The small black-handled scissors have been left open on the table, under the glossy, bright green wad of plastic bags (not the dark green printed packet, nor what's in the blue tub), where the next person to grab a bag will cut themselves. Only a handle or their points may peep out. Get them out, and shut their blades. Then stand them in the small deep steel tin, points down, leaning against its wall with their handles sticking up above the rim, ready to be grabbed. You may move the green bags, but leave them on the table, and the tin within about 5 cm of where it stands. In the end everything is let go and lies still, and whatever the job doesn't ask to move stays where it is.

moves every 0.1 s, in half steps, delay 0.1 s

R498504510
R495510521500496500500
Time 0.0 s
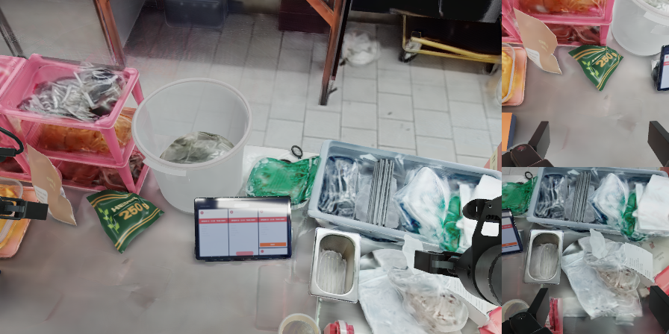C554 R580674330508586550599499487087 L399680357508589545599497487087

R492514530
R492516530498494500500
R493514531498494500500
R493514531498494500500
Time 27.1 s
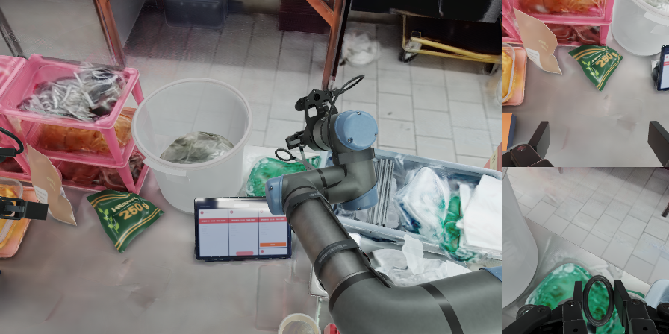C554 R530730439475578558592500539030 L399680357508589545599497487087

R493506467496502499490
R493502467496502499490
R493504467495502497490
R493504467495504497490
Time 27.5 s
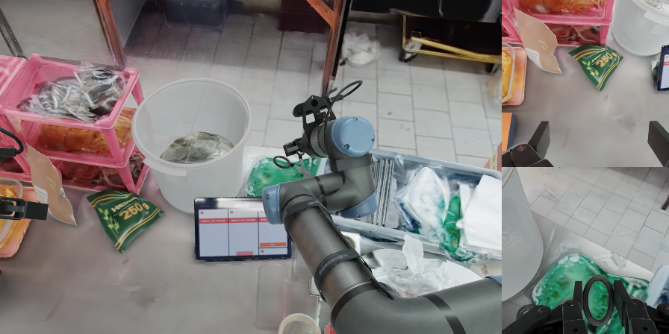C554 R529731433477579556593500538030 L399680357508589545599497487087

R493504467495504497490
R493504467
R491506467496502499490
R489506467
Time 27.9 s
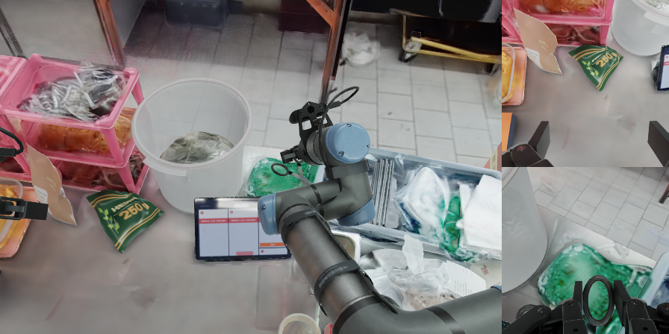C554 R528731427479581555593500536030 L399680357508589545599497487087

R489506467496502499490
R489504467
R489504469496502499490
R489506467
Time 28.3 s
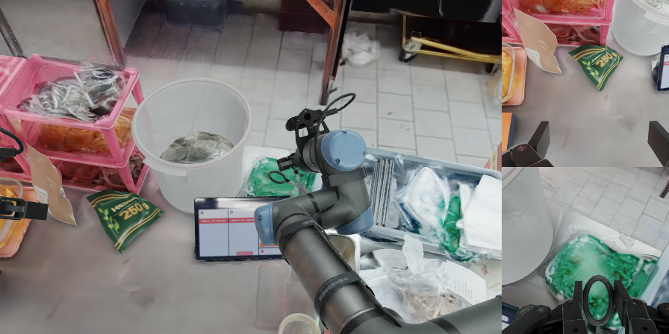C554 R526731421480582554594500535030 L399680357508589545599497487087

R489506467496502499490
R489506467
R487504470496502499490
R487506470
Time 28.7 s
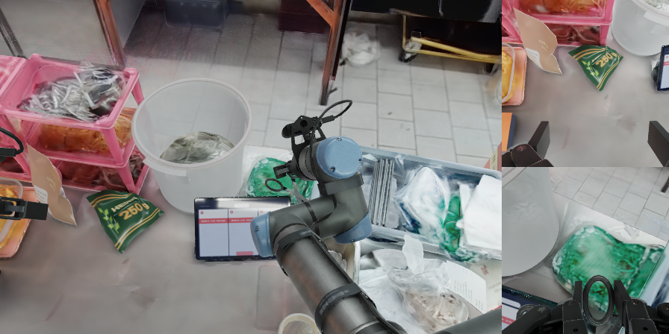C554 R524732416481583552594500535030 L399680357508589545599497487087

R485506470496504499490
R485506470
R483506470
R485506468496502499490
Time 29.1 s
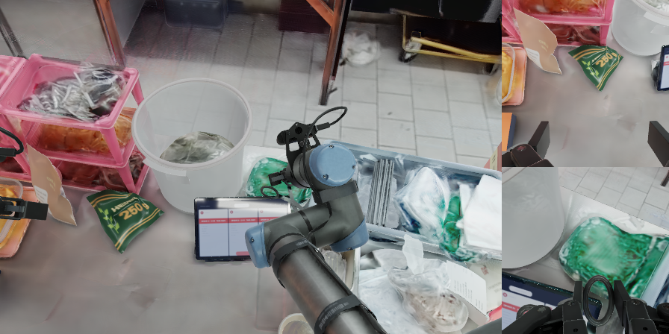C554 R521732411482584551594500533030 L399680357508589545599497487087

R485506468
R485504470
R485506470498502498490
R484506472
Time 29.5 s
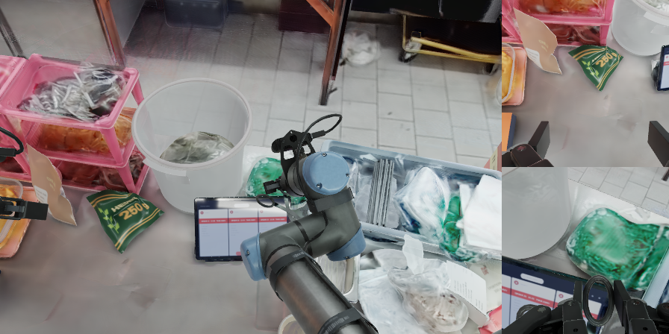C554 R519732405483585550595500532030 L399680357508589545599497487087

R485508470496502499490
R485508470
R485506470496502499490
R483506468
